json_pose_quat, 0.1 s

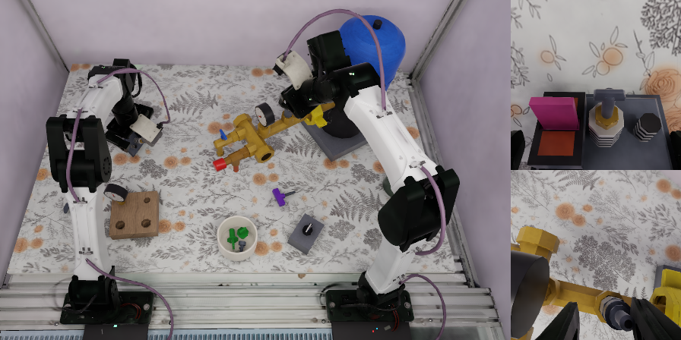R 422 -109 264, 49 39 -78, 69 -72 7, 32. L 462 303 40, 2 2 -100, -90 43 -1, 92. Camera -161 4 956, 49 -4 -87, -1 -100 4
{"right": {"position": [0.422, -0.109, 0.264], "rotation": [0.093, -0.870, -0.365, -0.319], "gripper": 0.032}, "left": {"position": [0.462, 0.303, 0.040], "rotation": [0.016, -0.532, 0.847, 0.003], "gripper": 0.092}}

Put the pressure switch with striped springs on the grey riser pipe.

{"right": {"position": [0.419, -0.112, 0.234], "rotation": [0.125, -0.838, -0.463, -0.261]}, "left": {"position": [0.458, 0.308, 0.033], "rotation": [0.020, -0.531, 0.847, 0.015], "gripper": 0.093}}
